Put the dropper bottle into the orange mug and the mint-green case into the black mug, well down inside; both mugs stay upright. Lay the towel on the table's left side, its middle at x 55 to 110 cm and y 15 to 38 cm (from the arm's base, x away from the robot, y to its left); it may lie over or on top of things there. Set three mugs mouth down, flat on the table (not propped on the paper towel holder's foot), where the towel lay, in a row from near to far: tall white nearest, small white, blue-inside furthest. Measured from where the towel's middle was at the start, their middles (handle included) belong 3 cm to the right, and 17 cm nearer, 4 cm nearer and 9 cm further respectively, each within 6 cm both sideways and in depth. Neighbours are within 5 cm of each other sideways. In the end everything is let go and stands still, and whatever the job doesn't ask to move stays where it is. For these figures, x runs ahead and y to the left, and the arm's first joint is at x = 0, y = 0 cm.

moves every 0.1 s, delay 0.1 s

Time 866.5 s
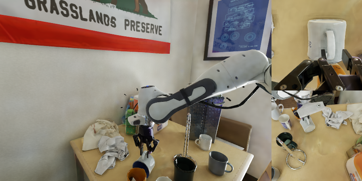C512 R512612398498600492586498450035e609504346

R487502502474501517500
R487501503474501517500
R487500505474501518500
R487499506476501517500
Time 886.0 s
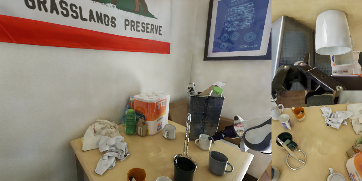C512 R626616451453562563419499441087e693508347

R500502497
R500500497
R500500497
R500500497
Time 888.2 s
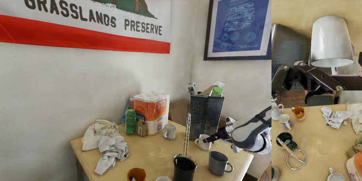C512 R620623455459569560417499445087e682507354

R499506510502503500500
R500505509502502500500e496508506
R500504509e497508506
R500504508
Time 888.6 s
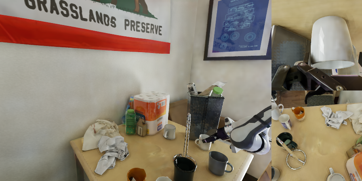C512 R620624455460569560416499445087e681508355

R499503507
R499503505
R500503503
R501501502
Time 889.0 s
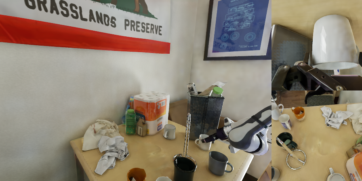C512 R620625457460568562416499446087e681510356

hold
hold
hold
R500499498
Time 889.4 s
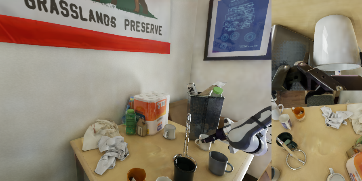C512 R620625458460567562416500446087e681510356

R500499498
R500499498
R500499498
R500499498
R500499498
R500499498499500500460
R500499498499500500460
R500499498499500500460
R500499498499500500460
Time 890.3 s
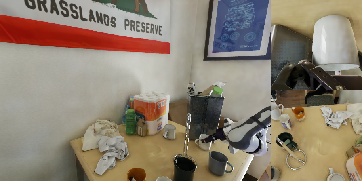C512 R620625458460567562416500446077e681510356

R500499498499500500460
R500499498499500500460
R500499498
R500499498
hold
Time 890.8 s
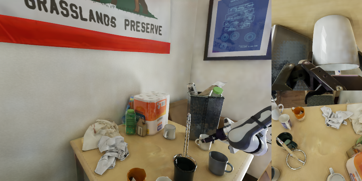C512 R620625458460567562416500446077e681510356

hold
hold
hold
hold
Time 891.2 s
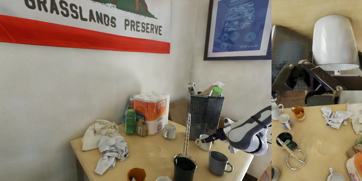C512 R620625457460568562416500446077e681510356

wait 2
R500487501
R500474501
R503463491496498497490
R507456481492495494490
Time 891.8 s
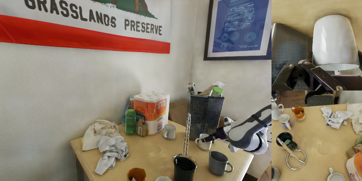C512 R620623457460568561416499446077e681507354

R512462472488492490490
R516469466485490488490
R517480466484488486490
R516487469484487485490
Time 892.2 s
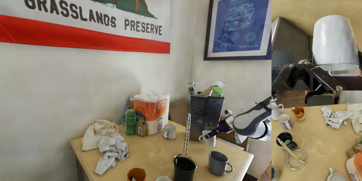C512 R622614450462579548420498439077e680494346

R515491475486486484490
R514493480487485484490
R513494487488485483490
R513495493489484483490
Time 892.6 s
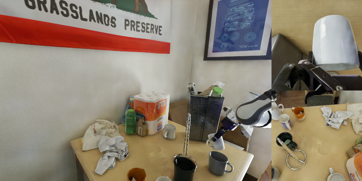C512 R627613438472593524429497429077e677485338

R513496498490484483490
R513498502491484482490
R514500504491484482490
R514502506491483481490
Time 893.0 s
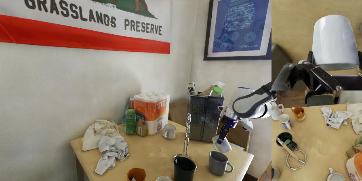C512 R630613434484598509438497422077e673483337

R514503508492483481490
R514504510492483480490
R513506512493484480490
R512508514493484480490
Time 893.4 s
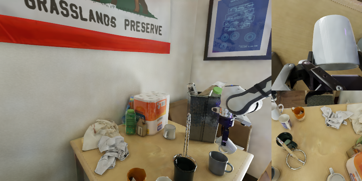C512 R634613430503600496450498414077e667484340

R511511515493484480490
R511515516493485480490
R510517518493485480490
R510519519494485480490
